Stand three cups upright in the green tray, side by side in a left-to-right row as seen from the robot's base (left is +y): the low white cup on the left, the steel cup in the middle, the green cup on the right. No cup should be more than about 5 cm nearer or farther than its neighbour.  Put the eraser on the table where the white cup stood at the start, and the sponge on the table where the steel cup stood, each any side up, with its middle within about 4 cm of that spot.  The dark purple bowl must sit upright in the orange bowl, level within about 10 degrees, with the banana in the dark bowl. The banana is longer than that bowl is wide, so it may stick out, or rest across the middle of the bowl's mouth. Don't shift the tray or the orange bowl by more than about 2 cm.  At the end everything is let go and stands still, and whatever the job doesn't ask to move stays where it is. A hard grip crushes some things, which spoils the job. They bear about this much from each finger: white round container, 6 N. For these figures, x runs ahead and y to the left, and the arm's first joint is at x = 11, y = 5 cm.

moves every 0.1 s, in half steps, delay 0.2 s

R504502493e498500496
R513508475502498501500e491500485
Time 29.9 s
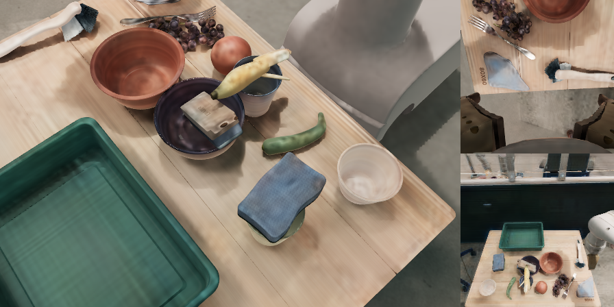C563 R444594405494600497578506562152e502492474

R529518446505494504500e484502469
R546526416505490507500e477502453
R562532393504488508500e474502437
R579538381504484508500e471504425
R596540369504482511500e470504413
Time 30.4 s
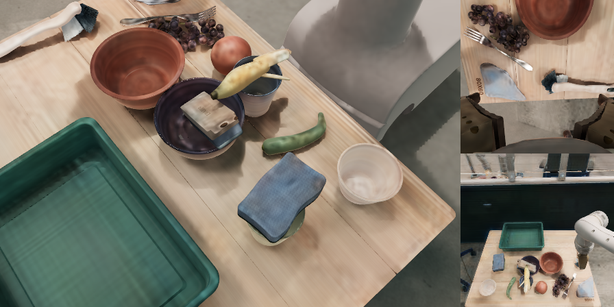C563 R450598394491600499577508564152e500492467

R613540365500480513500e473504403
R631542365496474515500e478504397
R643540372494474513500e483504391
R657536380491472511500e490504386
R665534392487470510500e498502385
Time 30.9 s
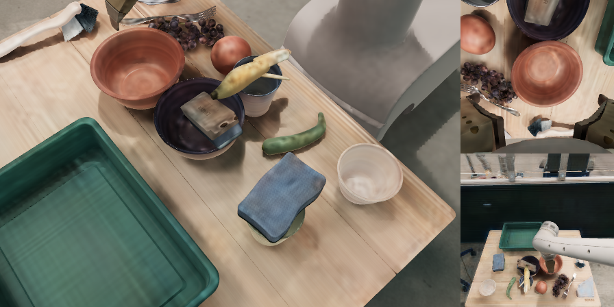C563 R476608362479598497565517574152e493493445

R670532409484470507500e506502386
R669528426483468505500e512502391
R662524444485468503500e517502397
R654522460484472500500e522502404
R641518473487474497500e524502417
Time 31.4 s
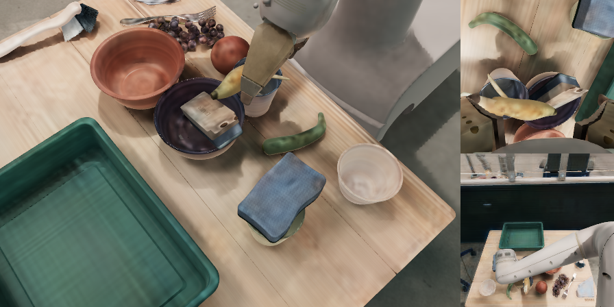C563 R521617337475594476543533584152e494494416

R622516486488476496500e524502429
R600512494491480495500e521500445
R572510500495484496500e517500460
R544506500497490497500e509500476
R517502501e505500491
